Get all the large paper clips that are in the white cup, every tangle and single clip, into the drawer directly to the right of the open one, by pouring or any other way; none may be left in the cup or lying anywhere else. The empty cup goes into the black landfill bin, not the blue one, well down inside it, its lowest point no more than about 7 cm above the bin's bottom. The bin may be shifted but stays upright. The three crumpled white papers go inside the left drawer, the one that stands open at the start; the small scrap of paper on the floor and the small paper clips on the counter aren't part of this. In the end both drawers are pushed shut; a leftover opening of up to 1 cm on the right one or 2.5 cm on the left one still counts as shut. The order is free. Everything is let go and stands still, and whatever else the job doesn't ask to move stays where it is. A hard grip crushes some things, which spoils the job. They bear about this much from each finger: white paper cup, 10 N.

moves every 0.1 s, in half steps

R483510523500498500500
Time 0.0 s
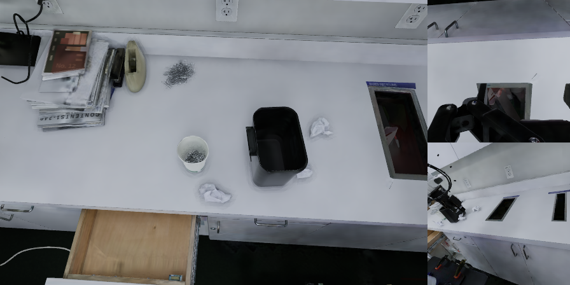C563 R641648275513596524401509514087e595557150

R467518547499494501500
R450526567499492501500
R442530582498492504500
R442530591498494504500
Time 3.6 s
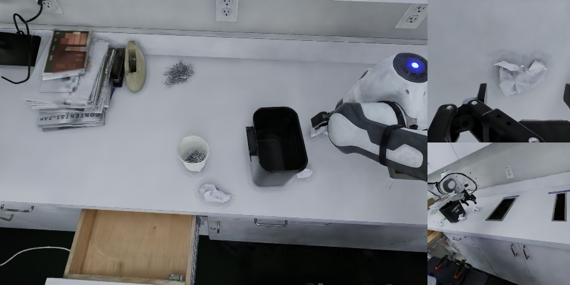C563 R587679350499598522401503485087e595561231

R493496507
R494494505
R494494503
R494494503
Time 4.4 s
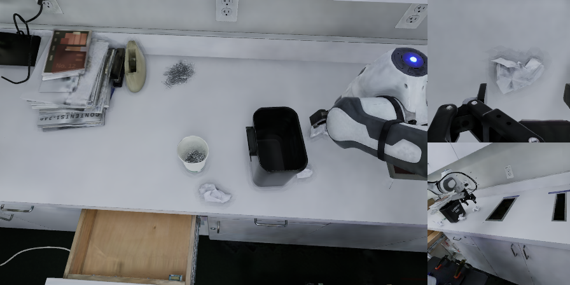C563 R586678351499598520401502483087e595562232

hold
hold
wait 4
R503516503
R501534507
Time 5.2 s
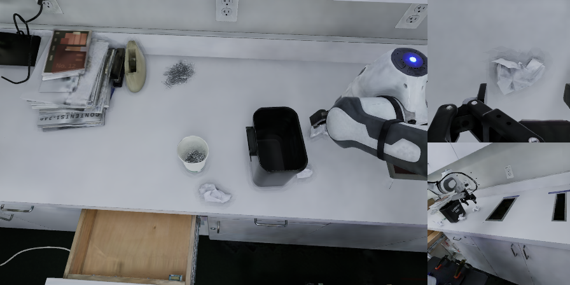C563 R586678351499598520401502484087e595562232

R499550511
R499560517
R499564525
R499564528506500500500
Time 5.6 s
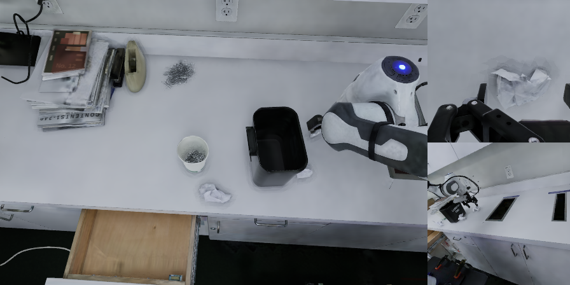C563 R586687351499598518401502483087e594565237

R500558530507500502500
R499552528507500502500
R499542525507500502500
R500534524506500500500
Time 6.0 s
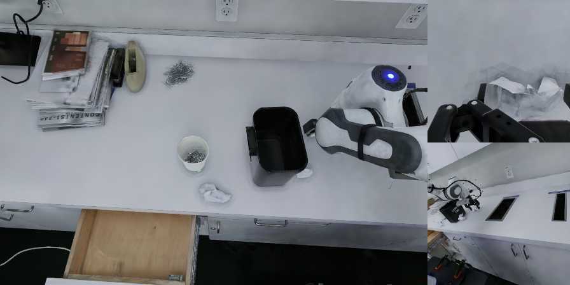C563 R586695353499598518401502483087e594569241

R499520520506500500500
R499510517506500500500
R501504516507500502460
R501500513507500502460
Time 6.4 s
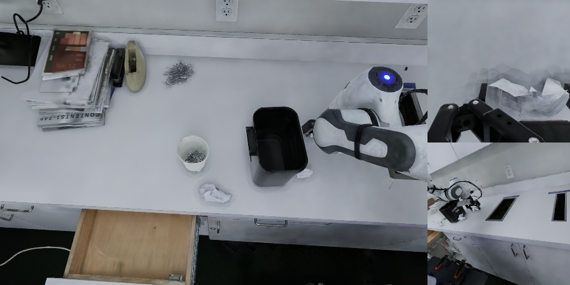C563 R586697354499598518401502483081e594571243

R501500510506500500460
R501500510506500500460
R501502507506500500460
R501504504503500500460
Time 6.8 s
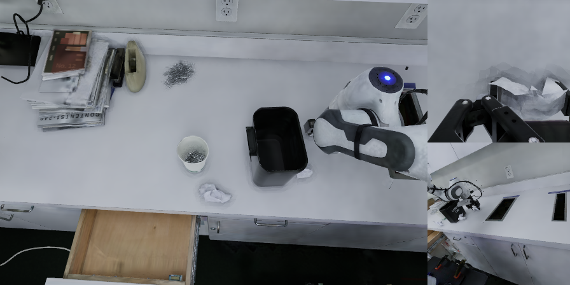C563 R586696355499598520401502483066e593571243

R501504499503500500460
R500502497500500500460
R502502496
R500502494
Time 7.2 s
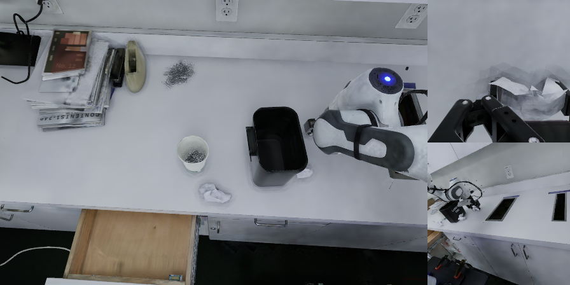C563 R586696356498598521401502484066e594571243

R500502494
R500502494
R501468489
R501432480
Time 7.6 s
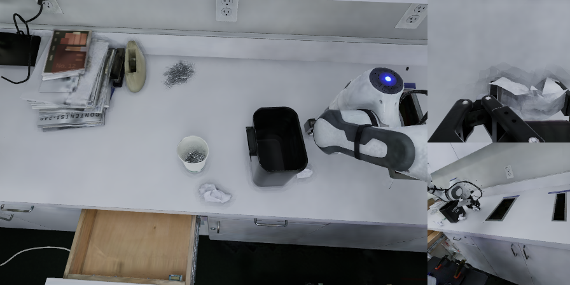C563 R586696356498598521401502484066e594570242

R503400473
R502374463
R503396462
R503428465
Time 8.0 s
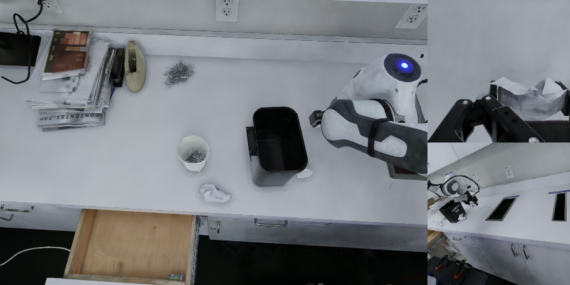C563 R586683355498597523401501484066e594565236

R503464470
R504486475
R502494485
R502494493
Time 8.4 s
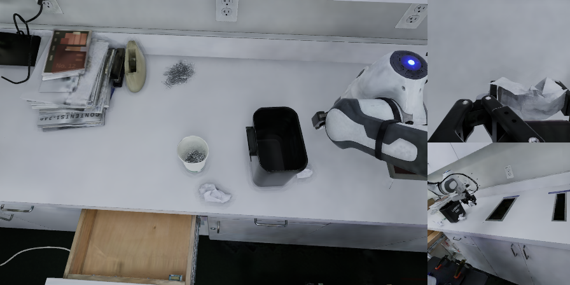C563 R586680351498598520402502483066e595563233

R501492499
R501494501
R500496503
R500498503
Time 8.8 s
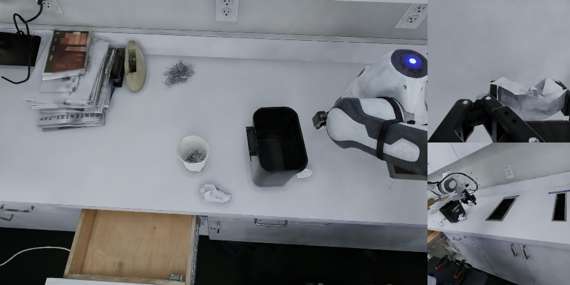C563 R586679351498598520402502483066e595563233

hold
hold
hold
hold
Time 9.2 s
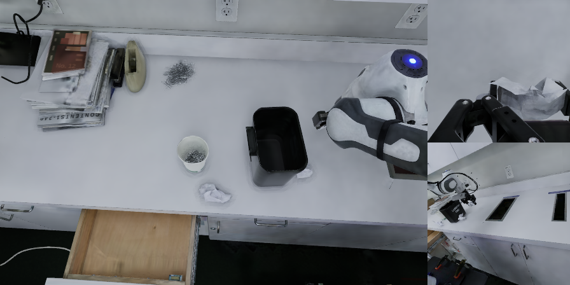C563 R586679351498598520401502483066e595563233

hold
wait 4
R490470468501488499490
R480440434501478499490
R471412400503468497490
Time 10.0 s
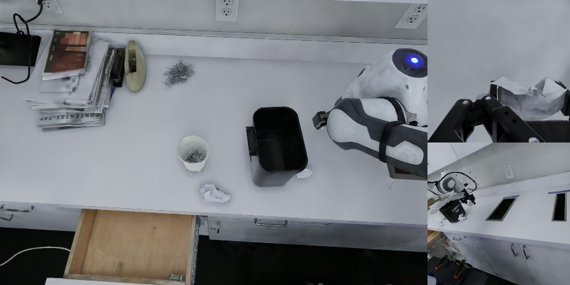C563 R585676349498598520402503479066e595560229

R468394372503462497490
R466390358503460497490
R467394351504458496490
R457404352504458496490
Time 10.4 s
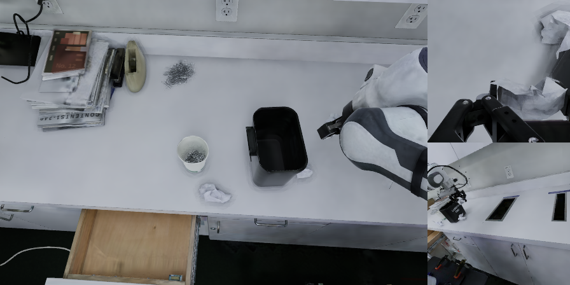C563 R580662335497598521407505465066e596553212

R447412353504456496490
R438432370504462499490
R435450386503466500490
R435464402504470502490
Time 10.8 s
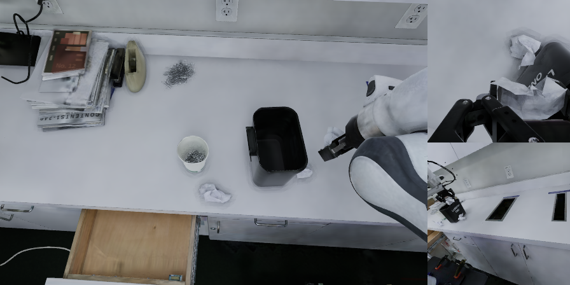C563 R571649316497597522415509448066e597549190

R450480430503476503490
R443488438503478503490
R435494440503478503490
R422496438503476503490
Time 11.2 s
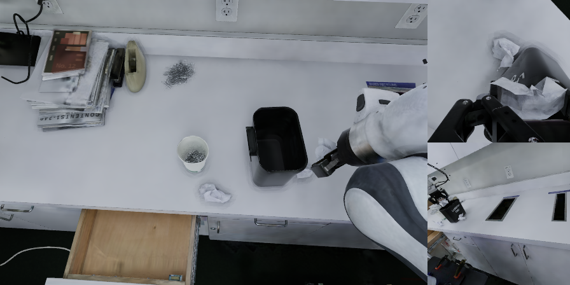C563 R564646307496597523420511441066e597549182

R434496449501480504490
R430500453503482506490
R424506455503484506490
R414512453504484504490
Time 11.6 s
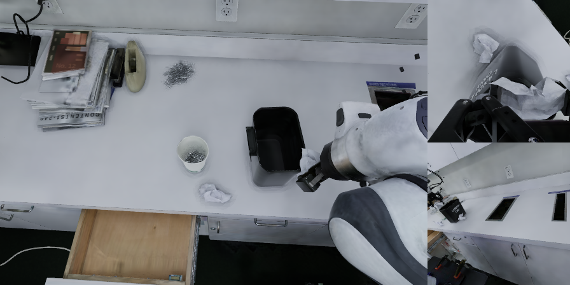C563 R554646300495597523426512434066e597549178

R427510464504486504490
R424516469505490506490
R418520475507492507490
R406526474507492507490
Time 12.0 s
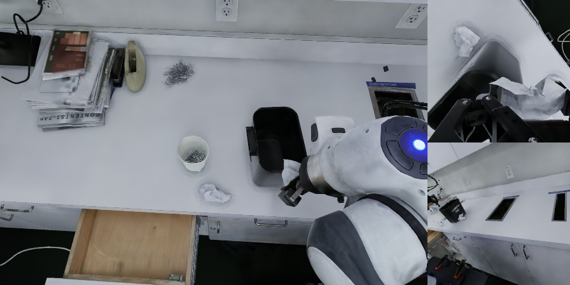C563 R544648295495597523430513430066e596549177

R422522482505492509490
R417526483505492509490
R414530486505492509490
R403536485505492506490
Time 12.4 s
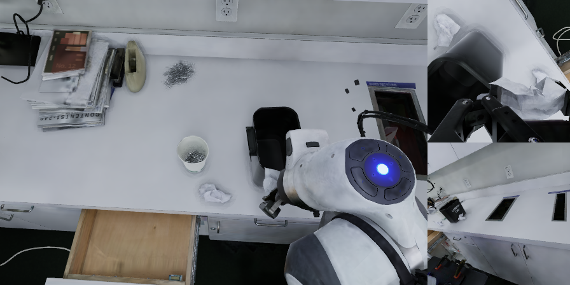C563 R533651291493597525433514428066e595549178

R418532490504494507490
R416532490505494506490
R413530493505492506490
R403532491507492505490
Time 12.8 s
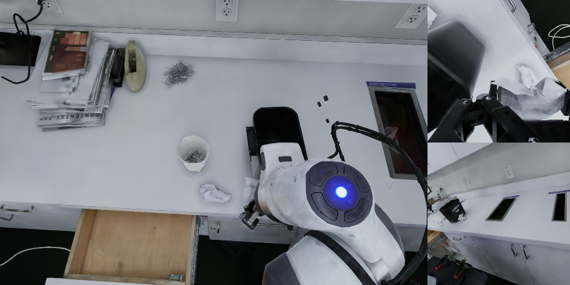C563 R523655287492596526435515426066e593549181

R417526495504492504490
R411526494504492504490
R405528494504492504490
R394530491505492506490
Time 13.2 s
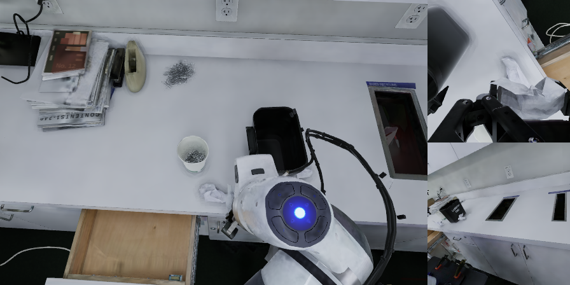C563 R515658285493596527437517424066e590549185

R410526493504492507490
R407528493501492507490
R404530493501492507490
R393532489503490506490
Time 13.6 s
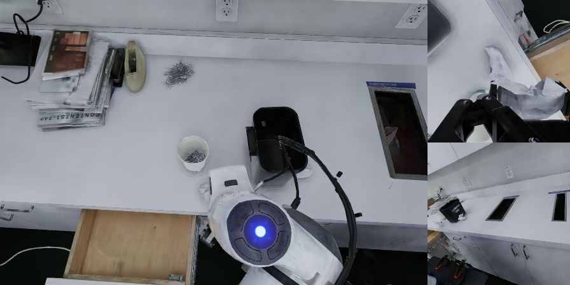C563 R503662282492595529440519422066e586549191

R408528491501492507490
R403530488500492508490
R400530488500492508490
R389532485501490507490
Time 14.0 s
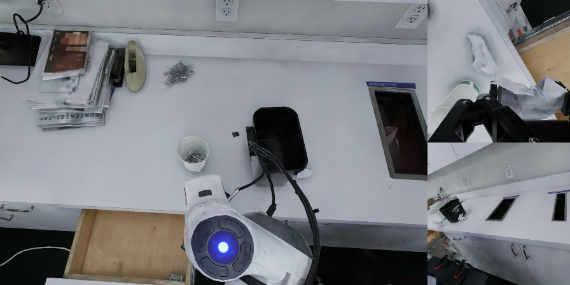C563 R492666279492595530443520420066e583551198

R406528486500492508490
R402532484500494508490
R399536484497496508490
R389540482497498508490
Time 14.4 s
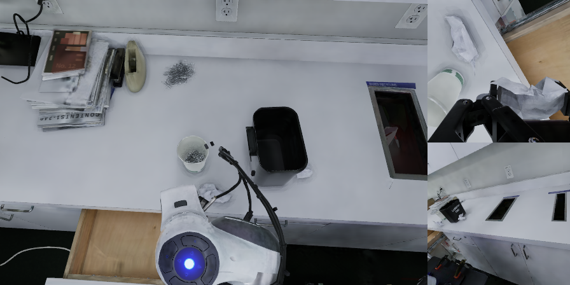C563 R481669277490594532445521419066e579553206

R406534483495498507490
R406540486494502505490
R407542487494508505490
R400546488494510505490
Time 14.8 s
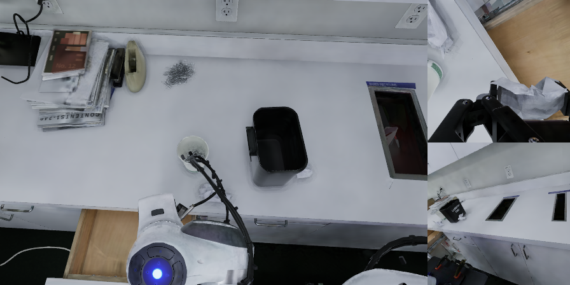C563 R470674274488594531443519420066e573557213

R416540490493508504490
R414546492491514505490
R411550494490520504490
R401556492490524507490
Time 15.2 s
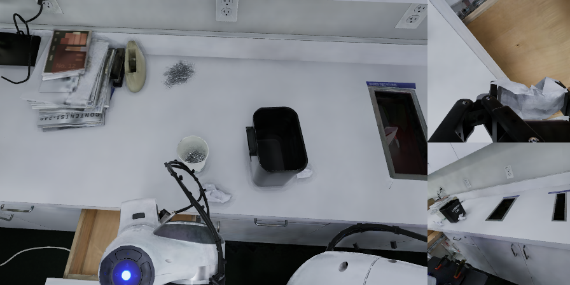C563 R461678272488595530437516424066e567562219

R418548493491518505490
R415552493488524505490
R414556497487530506490
R419550498488528505490
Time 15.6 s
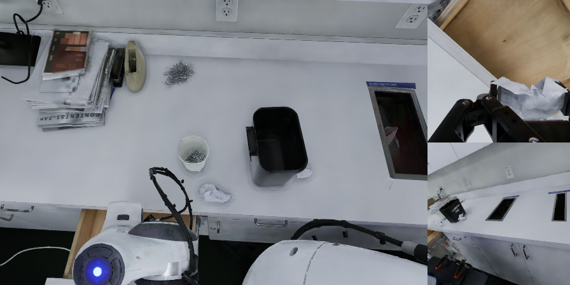C563 R450684271489596527426510433066e559569224

R412558496487534506490
R408562494484538509490
R403570494481544509490
R401576492480548510490
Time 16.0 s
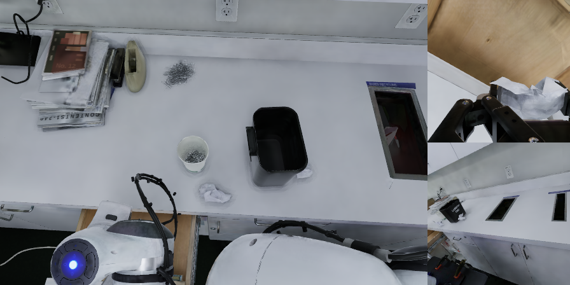C563 R439691272490597524414504449066e551578227

R423562492483534508490
R425568492483532508490
R428574492483534508490
R432570494484532506490
